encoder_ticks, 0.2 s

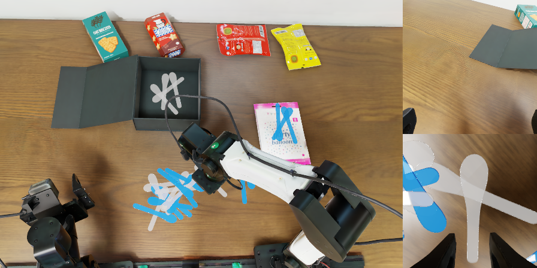R joints 42 100 56 -47 0 2, 217 -66 37, 0 -1 -100, 63 -77 1, 28. L joints 11 1 7 -29 -3 -7, 211 304 135, 89 25 -39, 30 -95 8, 90. Camera 31 45 924, 33 -10 -94, -11 -99 7
2520,3183,2690,1515,2051,2074,28,2168,2059,2125,1716,2009,1967,90

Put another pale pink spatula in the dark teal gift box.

2516,3217,2660,1566,2046,2080,28,2168,2059,2125,1716,2009,1967,90
